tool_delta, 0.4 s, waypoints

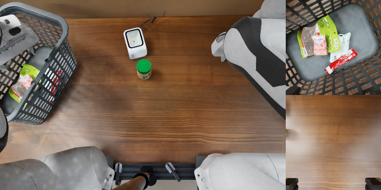R 283 563 310, -2 100 0, 100 2 -1, 78. L -443 632 347, 7 99 -11, 76 2 65, 78. Camera 902, -2 95 32, 100 2 0

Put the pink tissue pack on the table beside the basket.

L549449601498507492500
